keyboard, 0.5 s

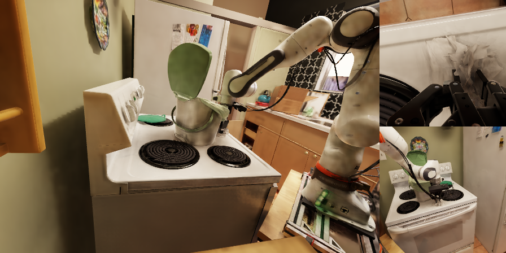R 225 282 869, 0 100 0, 7 0 -100, 24. Camera 305, 4 30 95, 99 -13 0

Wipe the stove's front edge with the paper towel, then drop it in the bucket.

> d13 f1 w25 x24
